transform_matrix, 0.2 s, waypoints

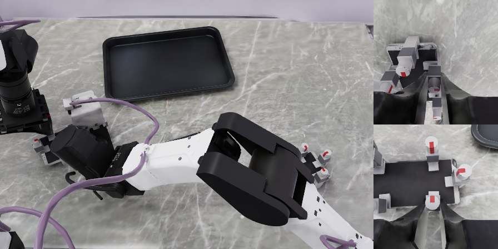R 303 216 37, 82 37 -43, 41 -91 0, 16. L 323 323 61, -3 20 -98, 90 42 6, 17. Camera -116 2 711, 57 0 -82, 0 -100 0
right matrix: 0.398 0.407 0.822 0.303 0.174 -0.913 0.368 0.216 0.901 -0.004 -0.434 0.037; gripper: 0.016
left matrix: -0.426 0.904 -0.028 0.323 0.885 0.423 0.195 0.323 0.189 0.058 -0.980 0.061; gripper: 0.017

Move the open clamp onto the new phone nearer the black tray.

right matrix: 0.404 0.413 0.816 0.297 0.191 -0.911 0.366 0.212 0.894 0.008 -0.447 0.031; gripper: 0.000
left matrix: -0.429 0.903 -0.010 0.318 0.888 0.424 0.178 0.315 0.165 0.067 -0.984 0.060; gripper: 0.000
